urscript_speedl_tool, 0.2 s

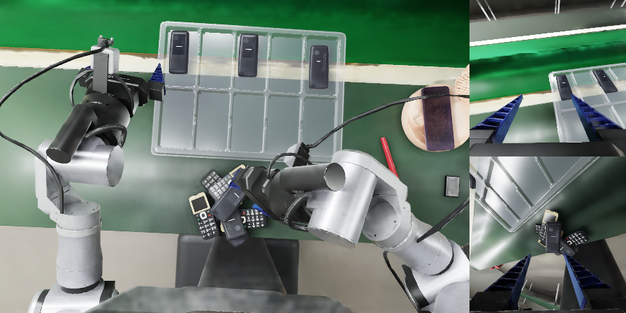R 20 723 -41, -43 90 1, 70 34 -63, 70. L -214 727 240, 14 57 81, 98 2 -18, 103. Camera 854, 0 100 5, 100 0 0

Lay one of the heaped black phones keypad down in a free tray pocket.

speedl(in_tool([-0.014, -0.001, 0.004, -0.01, -0.06, 0.04]), a=5) # right
rq_move(82) # right
speedl(in_tool([0.000, 0.000, 0.000, 0.00, 0.00, 0.00]), a=5) # left
rq_move(0) # left
